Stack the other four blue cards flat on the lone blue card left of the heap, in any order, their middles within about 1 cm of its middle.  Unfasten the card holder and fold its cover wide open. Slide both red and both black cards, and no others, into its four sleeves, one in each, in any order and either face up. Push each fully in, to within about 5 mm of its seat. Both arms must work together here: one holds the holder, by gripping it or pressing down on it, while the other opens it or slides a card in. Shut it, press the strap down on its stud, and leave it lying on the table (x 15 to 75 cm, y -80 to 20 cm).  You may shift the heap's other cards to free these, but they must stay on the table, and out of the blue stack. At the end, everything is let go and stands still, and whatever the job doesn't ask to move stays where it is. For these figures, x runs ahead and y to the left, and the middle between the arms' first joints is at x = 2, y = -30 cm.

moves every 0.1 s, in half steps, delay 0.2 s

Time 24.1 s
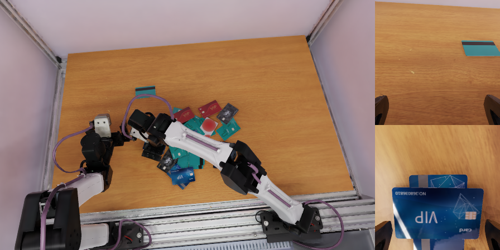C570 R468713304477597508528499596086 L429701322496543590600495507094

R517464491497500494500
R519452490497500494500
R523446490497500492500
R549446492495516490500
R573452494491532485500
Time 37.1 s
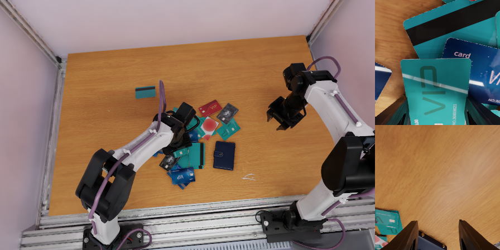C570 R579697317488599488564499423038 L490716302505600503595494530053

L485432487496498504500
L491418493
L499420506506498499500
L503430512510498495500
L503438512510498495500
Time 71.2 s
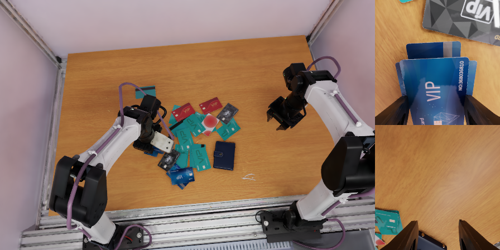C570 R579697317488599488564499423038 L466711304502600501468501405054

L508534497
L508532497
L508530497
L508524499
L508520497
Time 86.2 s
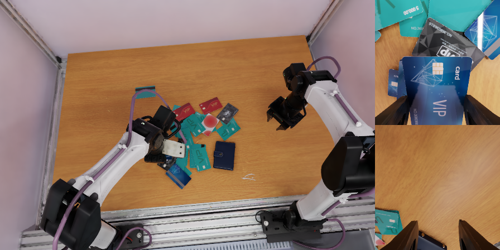C570 R579697317488599488564499423038 L473702296500600505491505401053

L472510520492520497500
L479514514492516497500
L481516514492514497500
L481518512492510497500
L485514511494510497500
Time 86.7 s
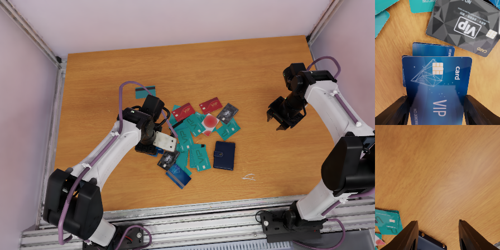C570 R579697317488599488564499423038 L467703302500600504480504402053

L487512511494508497500
L489512511494506496500
L487512513496506496500
L487512509496504496500
L494510505
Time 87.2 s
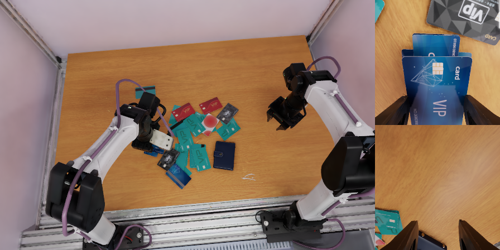C570 R579697317488599488564499423038 L465705304500600502475502403053

L497508506
L500508504
L500506504
L500506504
L500506504
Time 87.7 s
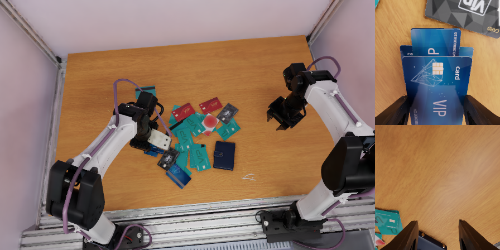C570 R579697317488599488564499423038 L463706305500600501472501404053

L500504504
L502502502
hold
hold
hold
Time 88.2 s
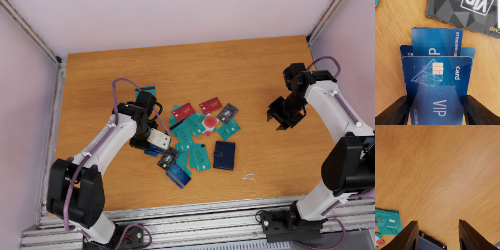C570 R579697317488599488564499423038 L463707305502600500473501404053

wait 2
L512512495
L523520494
L525524492
L521532488
L515534485
L508532483494496501500
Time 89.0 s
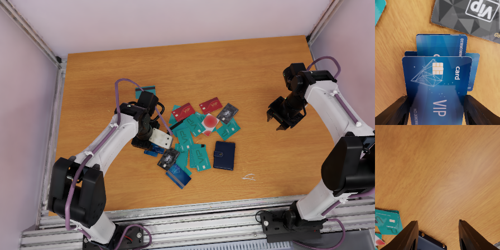C570 R579697317488599488564499423038 L466708306503600502472502404053

L504532482494496501500
L502530482494498501500
L502530482
L502530482
L502532482
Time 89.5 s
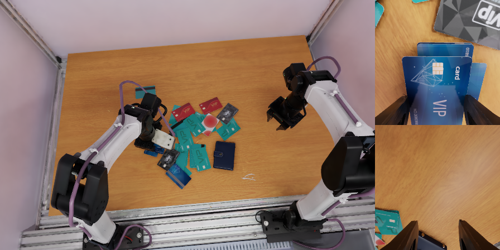C570 R579697317488599488564499423038 L466711306503600501473502404053

L502528480
L502526480
L502520482
L502516482
L502514480
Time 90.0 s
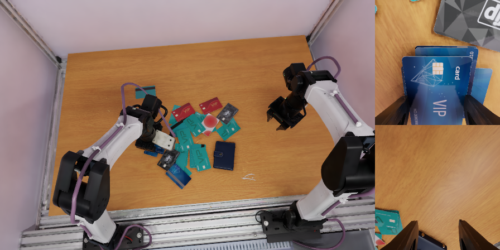C570 R579697317488599488564499423038 L467714307503600501473502404053

L502514480
L502514480496498502500
L502512482
L501508488
L500500496500498502509
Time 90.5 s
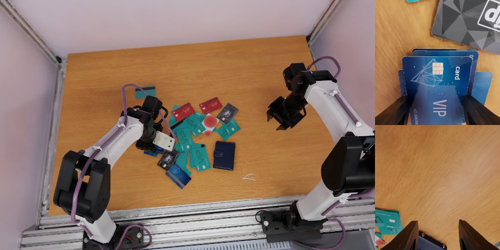C570 R579697317488599488564499423038 L467716305502600500473501404053

hold
hold
hold
hold
L498498502500500500514
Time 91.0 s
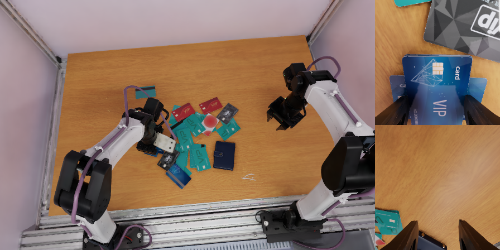C570 R579697317488599488564499423038 L467716304502600500474500403053

hold
L498498502500500500496
L498498502500500500494
L498498502500500500494
hold
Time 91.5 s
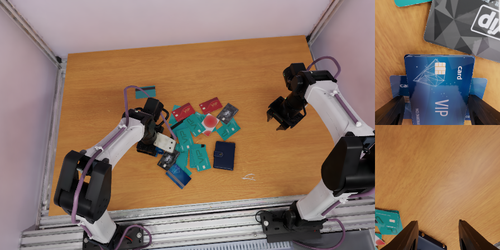C570 R579697317488599488564499423038 L467716304502600500474500403056

hold
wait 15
L500496500
L500494500
L500486498
L500480498
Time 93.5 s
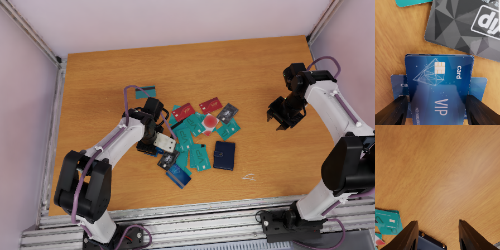C570 R579697317488599488564499423038 L467716304502600500474500403057

L500468498
L500460500
L500450500
L498444498
L516446473504512500506
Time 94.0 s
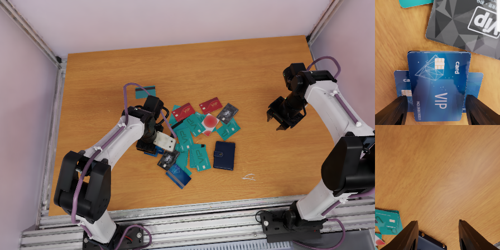C570 R579697317488599488564499423038 L467713305502600498474499403057

L535452449504524500506
L541462439502528500500
L551480424500532502505
L547494420498532504505
L543504417498530504500
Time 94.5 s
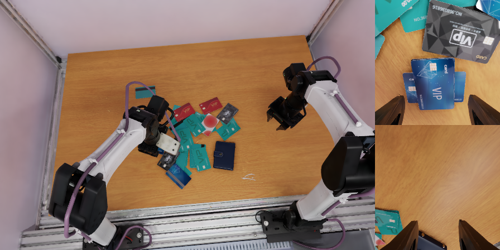C570 R579697317488599488564499423038 L474704299503600501463502407064

L547502418500532504500
L545500424502530502500
L542500433504528500500
L530502450504520500500
L523510462504516500500
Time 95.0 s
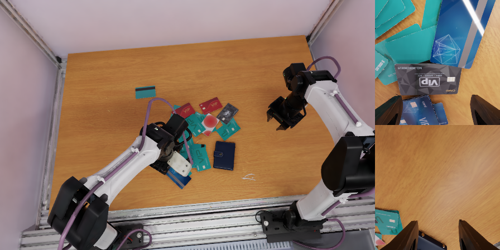C570 R579697317488599488564499423038 L483705286501600499447500415067

L519516471504514500500
L516520473504512500500
L514518477504512500500
L512516481504510498500
L512514483504510498500
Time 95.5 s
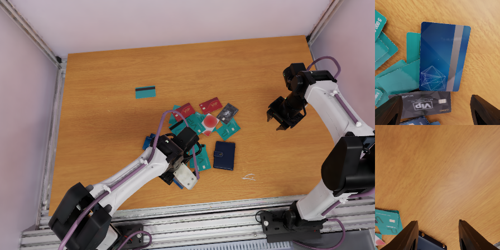C570 R579697317488599488564499423038 L489707278500600499437499422067

L510514483504510498500
L512514483504510498500
L510514483504510500500
L505512486504508500500
L503508492504506500500
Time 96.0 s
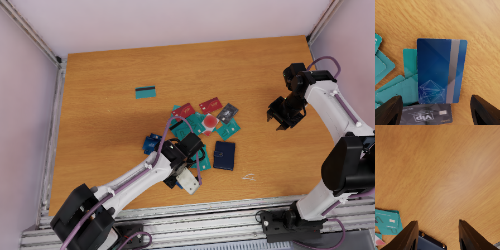C570 R579697317488599488564499423038 L491708276501600500434500425067

L499508494
L496508496
L497508494
L497508494
L497504494
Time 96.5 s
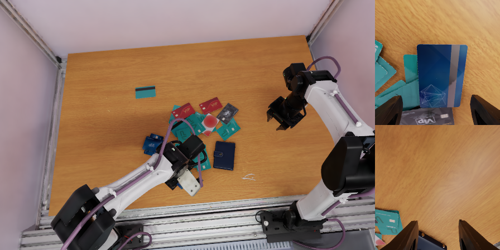C570 R579697317488599488564499423038 L492709276501600500433501426067

hold
L502496500
L502496502
hold
hold
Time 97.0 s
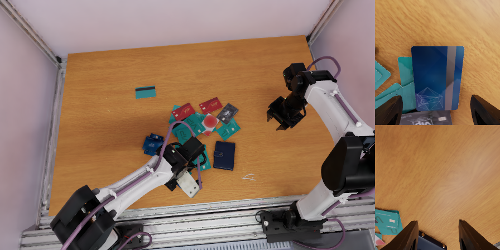C570 R579697317488599488564499423038 L491709275501600501432501427067

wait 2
L498504496502502498500
L499508492504504494500
L501516494504504494500
L506520501504504494500
L509524507504502496500
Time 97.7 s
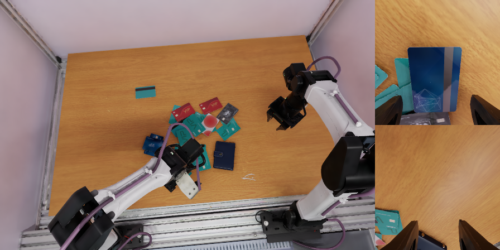C570 R579697317488599488564499423038 L490711273501600502431502428067

L509526507
L506524503
L504524502
L502524500
L498526498
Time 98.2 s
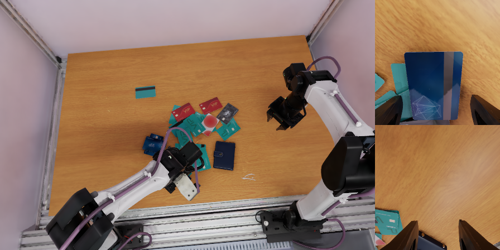C570 R579697317488599488564499423038 L491713274503600504430506429067

L496528496
L495528494
L495528494
L496524496
L498520498
